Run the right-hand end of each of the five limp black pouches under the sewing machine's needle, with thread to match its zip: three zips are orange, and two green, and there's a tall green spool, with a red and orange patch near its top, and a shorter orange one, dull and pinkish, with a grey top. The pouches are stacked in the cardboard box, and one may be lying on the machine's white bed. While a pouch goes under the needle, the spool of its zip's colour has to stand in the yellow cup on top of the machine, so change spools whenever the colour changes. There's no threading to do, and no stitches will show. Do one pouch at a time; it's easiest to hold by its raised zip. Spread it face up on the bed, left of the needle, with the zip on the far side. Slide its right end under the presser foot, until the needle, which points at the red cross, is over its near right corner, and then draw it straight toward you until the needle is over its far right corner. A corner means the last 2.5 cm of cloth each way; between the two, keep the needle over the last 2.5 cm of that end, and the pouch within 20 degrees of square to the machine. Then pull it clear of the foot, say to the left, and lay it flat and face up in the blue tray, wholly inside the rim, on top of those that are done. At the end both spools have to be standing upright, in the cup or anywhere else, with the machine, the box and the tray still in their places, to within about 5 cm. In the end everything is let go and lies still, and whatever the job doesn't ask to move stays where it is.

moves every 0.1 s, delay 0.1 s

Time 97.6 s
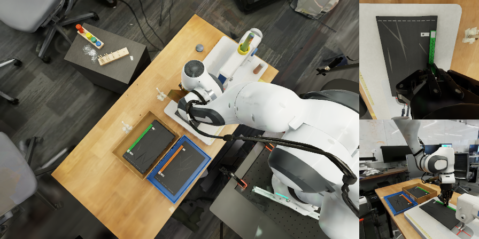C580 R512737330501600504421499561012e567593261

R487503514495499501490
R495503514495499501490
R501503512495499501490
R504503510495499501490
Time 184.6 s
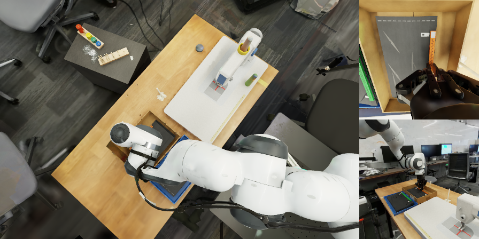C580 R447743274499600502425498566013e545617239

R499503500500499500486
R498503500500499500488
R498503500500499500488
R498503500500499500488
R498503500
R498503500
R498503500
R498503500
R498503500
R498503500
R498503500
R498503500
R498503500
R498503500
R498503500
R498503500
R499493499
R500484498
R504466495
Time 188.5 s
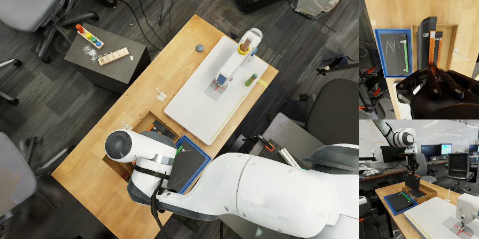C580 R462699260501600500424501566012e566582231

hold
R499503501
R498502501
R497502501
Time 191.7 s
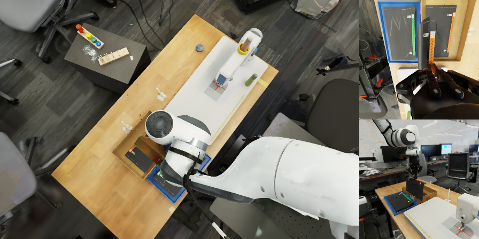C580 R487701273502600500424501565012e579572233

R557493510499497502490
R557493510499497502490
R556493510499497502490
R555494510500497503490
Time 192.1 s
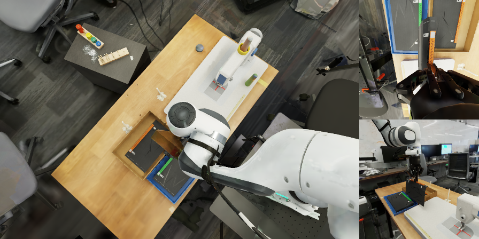C580 R503701279502600499424502564012e588568234

R555494510500497503490
R554494509499497503490
R554493509499497503490
R553493509499497503490
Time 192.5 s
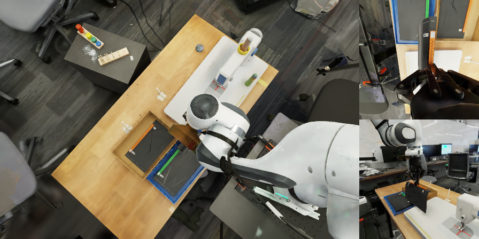C580 R516701284502600500423502564012e596565235

R553493509500497503490
R553493509500497503490
R552495509500497503490
R550496510499497503490
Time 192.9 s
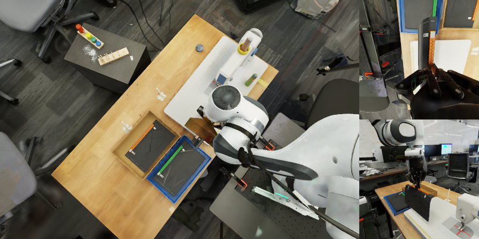C580 R532701290502600499422502563012e604563235

R543504514499498503490
R536511518499498503490
R519521520500498503490
R504529520500498502490
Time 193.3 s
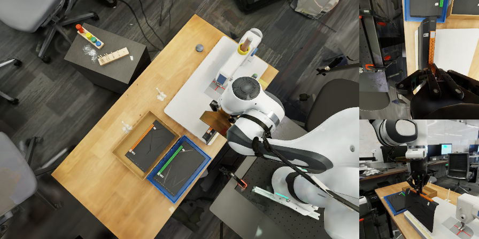C580 R544703296502600499422502562012e608562236

R488536519
R479540520
R473541522
R469541522
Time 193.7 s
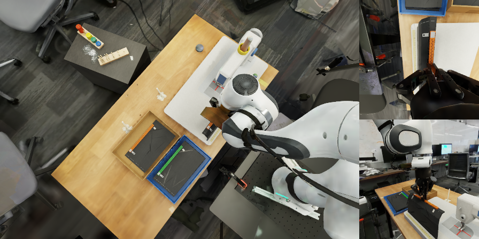C580 R543710301500600499421501562012e601564239

R469541523
R470540524
R470540526
R470539526
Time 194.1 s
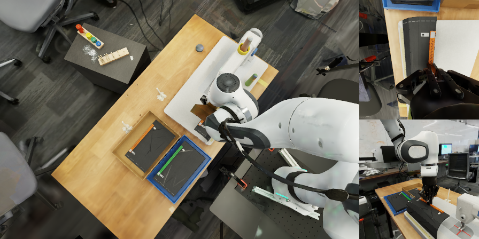C580 R535721307501600499421501561012e586572245

R469536527
R467534528
R465528530
R463524531
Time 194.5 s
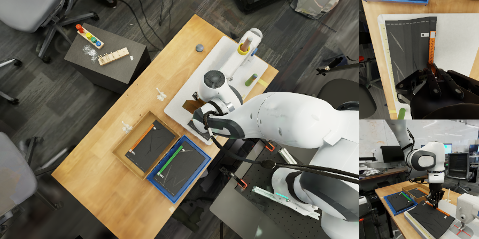C580 R528731314502600500421501561012e575581252

R461517532
R461512531497500501490
R461507531497500501490
R463505529496500501490
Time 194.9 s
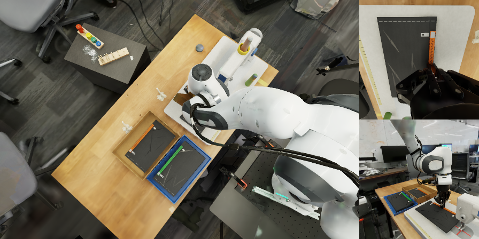C580 R516736326501600502421500561012e568591258

R472504520496500501490
R481504518496501501490
R488504517497501501490
R493503512497501501490
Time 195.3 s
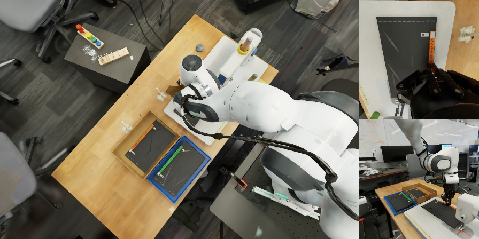C580 R509737333501600502420499560012e565596261

R498502510496500501490
R502502508496500501490
R504501507496500501490
R505501506497499501490
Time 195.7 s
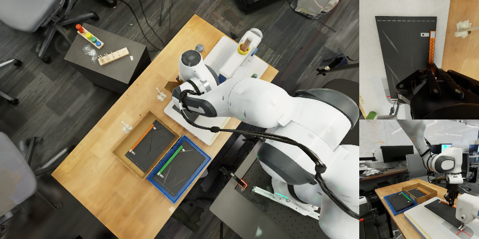C580 R508737338500600502421499562012e564599263

R507500507497499500490
R509500508497498500490
R511500510498498500490
R513500512
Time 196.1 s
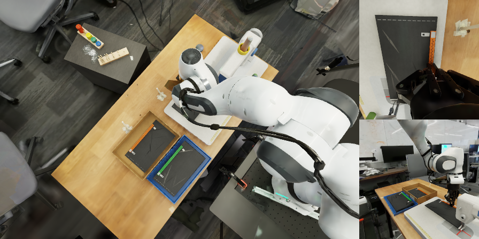C580 R508737339500600500422500562012e565600264

R514500512498498500490
R514500512498497500490
R514501511498497499490
R514501511499497499490
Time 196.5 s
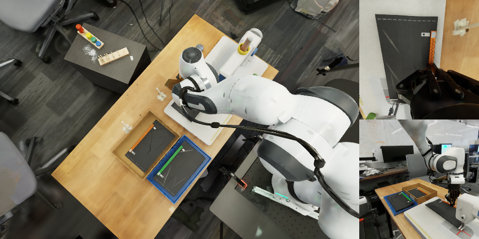C580 R508737340499600500423499563012e565600265

R514501510499497499490
R514501510499497499490
R514501509499497499490
R514501509499497499490
R514501509499497499490
R510501505499497499490
R506501501499497499490
R502501497499497499490
R498501493499497499490
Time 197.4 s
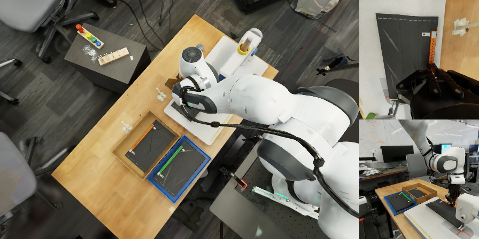C580 R508737340499600500422499563012e565600265

R495501490499497499490
R491500486499497499490
R491500488
R494500492
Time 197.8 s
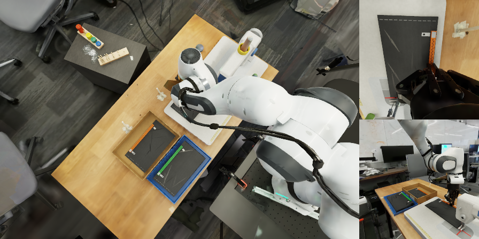C580 R506738338499600500421500562012e564600264

R499500498
R503500503
R507500507
R510500510
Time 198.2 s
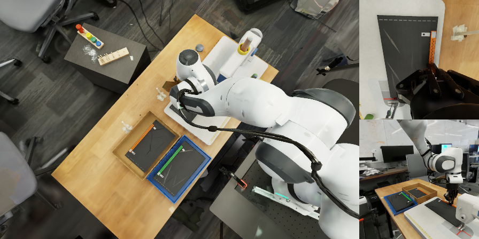C580 R505738338499600500421499561012e564601264

R510500508
R510500508
R510500506
R509500506
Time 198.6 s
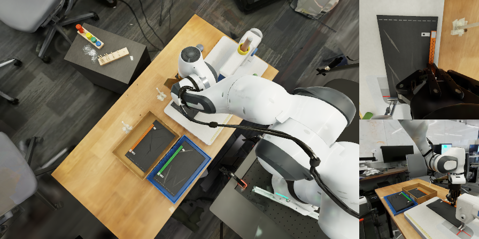C580 R507738341499600501421499562012e564601265

R508500504
R508500503
R508500503498498499490
R508500504498499499490
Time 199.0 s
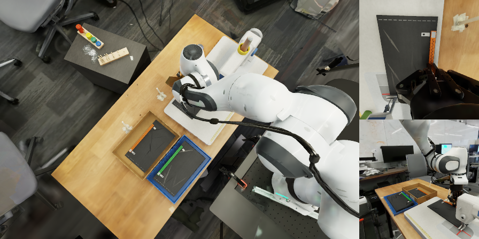C580 R509738343499600501421499562012e565601266

R508500504
R506500502497499499490
R505500500497498499490
R503500498497498499490
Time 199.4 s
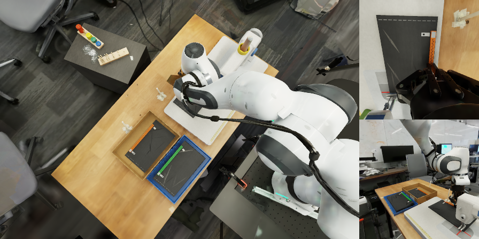C580 R510738345499600501422499562012e566602267

R503500497498498499490
R502500496
R502500496
R502500497
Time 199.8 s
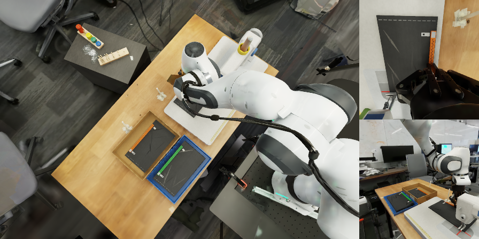C580 R511738345499600500421499562012e566602267

R501499498
hold
hold
hold
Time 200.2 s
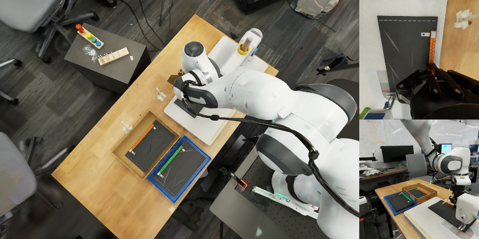C580 R511738345500600499420501561012e566602267

hold
R501500496
R502500493
R503500491
R503500490
R503499491
R502499492
R502498493
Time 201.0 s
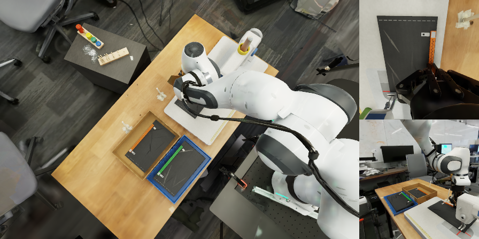C580 R511738344501600499420501560012e566602267

R502498493
R502498493
R501497493
R501497495
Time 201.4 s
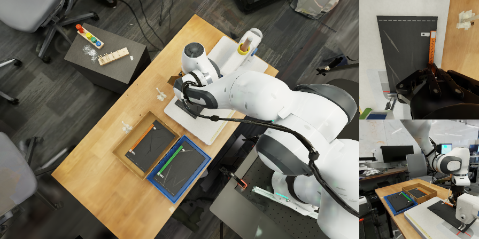C580 R512738343501600498420502560012e566602267

R500497498
R500497501
R500498502
R500499502
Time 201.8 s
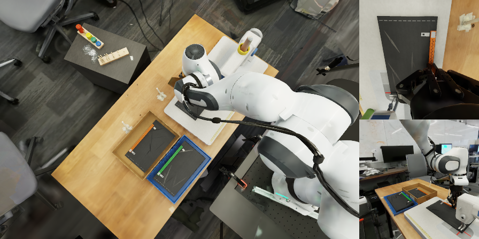C580 R512738342500600498420501561012e566600266

hold
hold
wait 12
R507498495
R515495488
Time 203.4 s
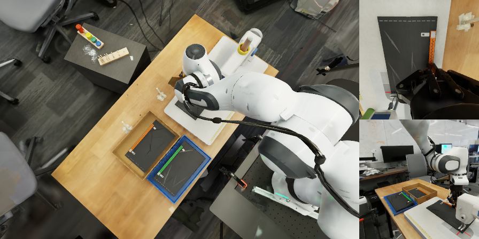C580 R512737342500600499421501561012e566600266

R525495481
R533494474
R537494469
R538493468
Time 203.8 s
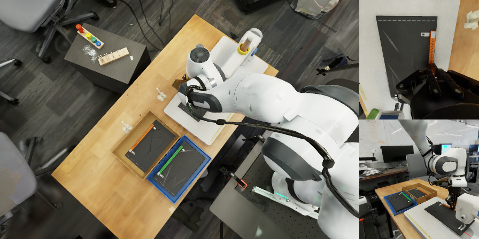C580 R517738339500600500421501561012e567597265

R530493473
R526493475
R522494478
R520494480
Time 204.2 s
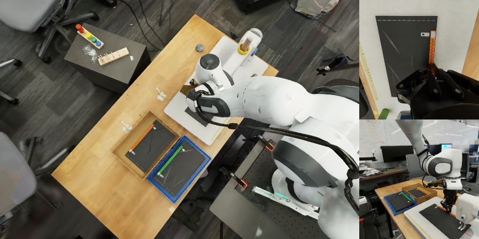C580 R525739333501600499421501561012e570592263

R518495482
R513495485
R511495487
R509495488
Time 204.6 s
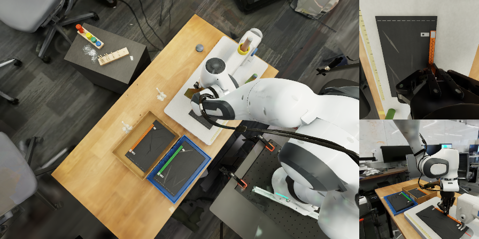C580 R530739329501600499421501561012e572589261

R509496488
R509496488
R510496488
R509496488
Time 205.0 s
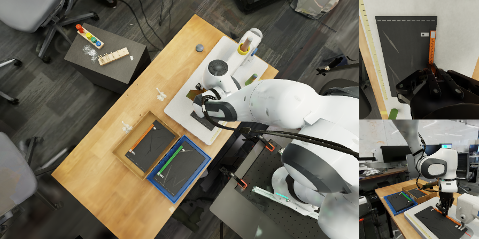C580 R532739328501600500421501561012e573588261

R506496490
R504496492
R502496493
R501496494
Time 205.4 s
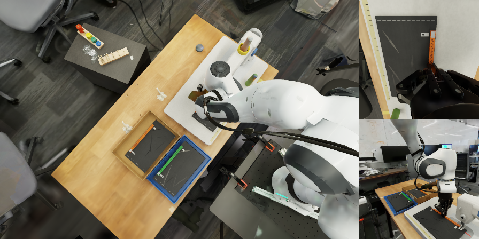C580 R534739327501600500421501561012e573587260

R501496494
R500496495
R499497496
R498497498
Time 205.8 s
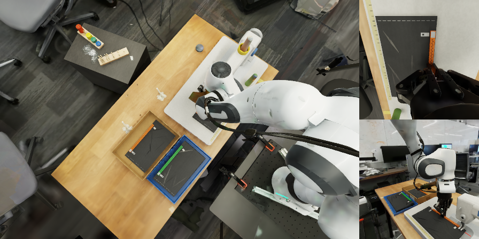C580 R534738325501600499421501561012e574587260

R498498499
hold
hold
hold
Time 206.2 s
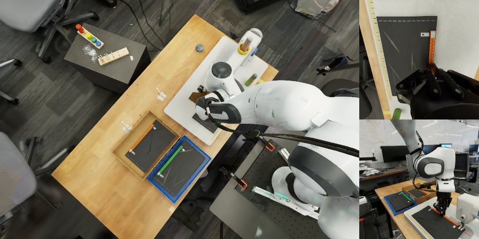C580 R534737325500600499420501561012e574586259

R500501501
R500501501
R500501501
R500501501
R500501501
R500501501
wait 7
R494501492
R489501482
R482500471
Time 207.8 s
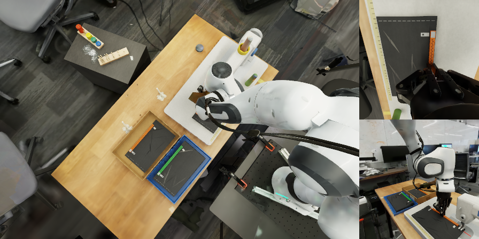C580 R533737324500600499420501560012e574586259

R478499462
R481481463
R487463466
R496440475
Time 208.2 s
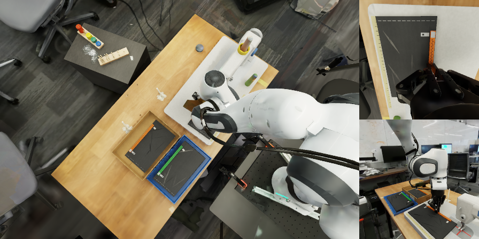C580 R528738317500600498419501559012e572586257

R505422481500503499490
R512412482499503498490
R514433483498503498490
R514434481498503498490
